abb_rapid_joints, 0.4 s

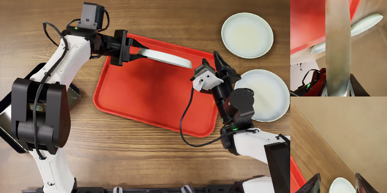R joints 13 89 17 68 1 -49, 382 -166 167, 98 20 -7, 18 -63 75, 38. L joints -11 118 86 -35 57 -89, 418 27 141, 6 -87 -49, 89 -17 42, 22. Camera 29 31 901, 31 -1 -95, -2 -100 0
T_ROB_R: MoveAbsJ [13.0,89.2,16.9,67.8,1.4,-49.1], vmax, fine, tool0;
T_ROB_R: g_MoveTo 38.1;
T_ROB_L: MoveAbsJ [-11.1,117.9,86.2,-34.6,57.2,-88.7], vmax, fine, tool0;
T_ROB_L: g_MoveTo 21.8;

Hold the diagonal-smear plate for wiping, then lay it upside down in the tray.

T_ROB_R: MoveAbsJ [9.7,86.1,15.8,66.4,-4.8,-49.6], vmax, fine, tool0;
T_ROB_R: g_MoveTo 40.0;
T_ROB_L: MoveAbsJ [-16.7,106.0,68.7,-20.9,41.8,-64.4], vmax, fine, tool0;
T_ROB_L: g_MoveTo 21.2;
